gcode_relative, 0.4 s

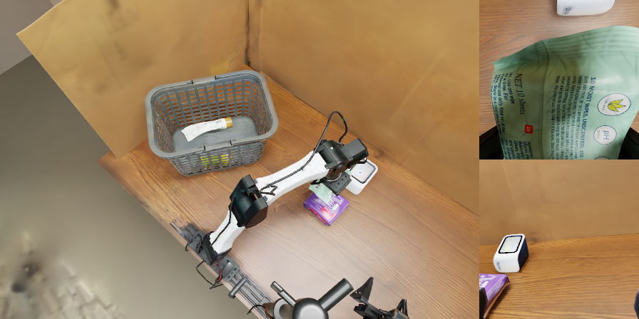R 243 -219 200, 99 15 -2, 15 -98 -16, 101. L 416 92 209, 25 -8 -97, -9 -99 6, 71. Camera -59 40 1150, 32 31 -89, 66 -75 -2

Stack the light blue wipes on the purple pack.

T2 G91 G1 X2.9 Y-30.5 Z-74.0 A4.2 B1.8 C-2.4 S67.7
